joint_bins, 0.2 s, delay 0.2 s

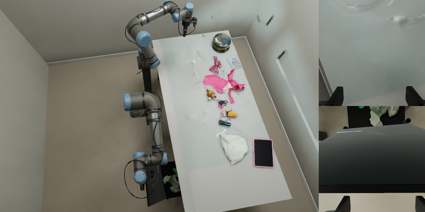R joints -184 -104 -92 -75 88 -91, -174 -875 216, -1 0 -100, -4 -100 0, 88. L joints -63 -77 -107 -87 92 43, 406 376 299, -1 0 -100, -28 -96 0, 88. Camera -65 -995 1866, 6 39 -92, 99 -16 0

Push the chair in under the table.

129 128 127 128 128 129 255 128 128 128 128 128 128 255
